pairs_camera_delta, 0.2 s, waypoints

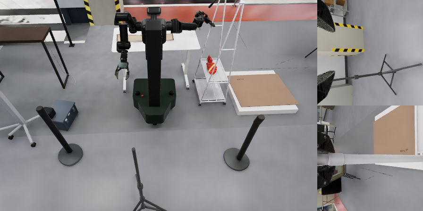R 741 -1061 2803, 81 33 48, -7 -77 64, 17. L -353 -244 2019, -8 99 -7, 99 8 -7, 75. Camera 1717, 1 -63 -77

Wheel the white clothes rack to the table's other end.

R: position x=-2 y=-5 z=+6 rotation rx=+0.0 ry=-0.2 rz=-0.1 grip=-17 | L: position x=+0 y=+0 z=+0 rotation rx=+0.1 ry=+0.0 rz=-0.1 grip=-1
